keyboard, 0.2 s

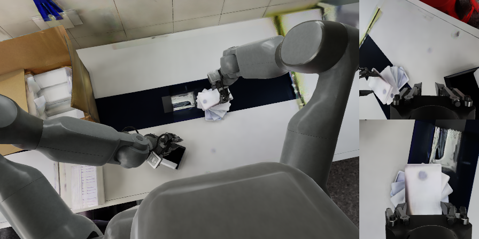R 170 985 402, -4 100 -2, -39 0 92, 72. L 0 910 172, 52 82 23, -51 52 -69, 30. Camera 1081, 0 96 28, 100 0 0

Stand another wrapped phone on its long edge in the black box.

R> x13 L> d21 r24 w14 i5 e4 l2
